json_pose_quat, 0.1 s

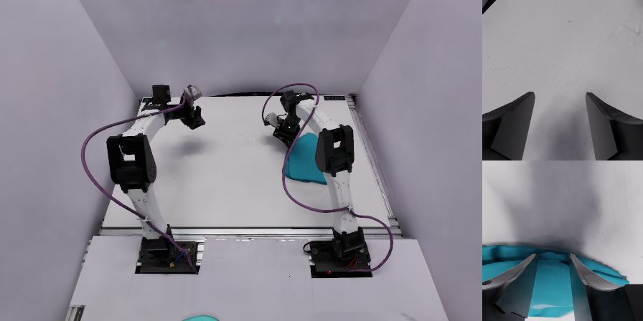R 462 -179 30, 3 15 -99, 92 -38 -3, 37. L 527 222 138, 54 -67 -52, -78 -62 -2, 61. Camera -123 25 859, 51 2 -86, 0 -100 -2
{"right": {"position": [0.462, -0.179, 0.030], "rotation": [0.054, -0.829, -0.554, -0.053], "gripper": 0.037}, "left": {"position": [0.527, 0.222, 0.138], "rotation": [0.207, 0.782, -0.383, 0.446], "gripper": 0.061}}

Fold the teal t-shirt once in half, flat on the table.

{"right": {"position": [0.462, -0.180, 0.033], "rotation": [0.051, -0.831, -0.551, -0.055], "gripper": 0.000}, "left": {"position": [0.527, 0.222, 0.137], "rotation": [0.208, 0.782, -0.383, 0.446]}}
